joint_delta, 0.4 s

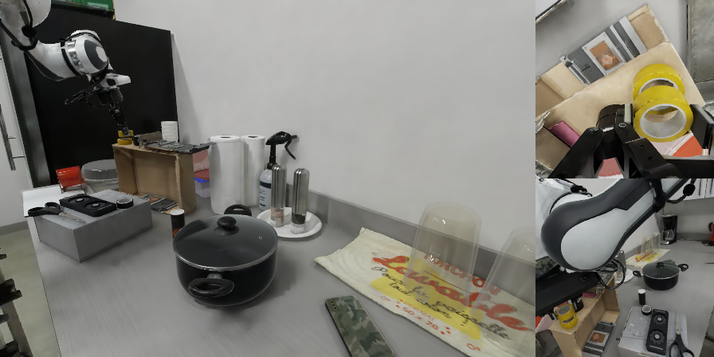R joints 33 46 14 -73 -29 124 70, 603 503 283, 24 -5 -97, 22 98 1, 50. Camera 270 -605 441, 68 67 -30, 71 -70 3

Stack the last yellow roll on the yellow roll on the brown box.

R504518501526517476495460
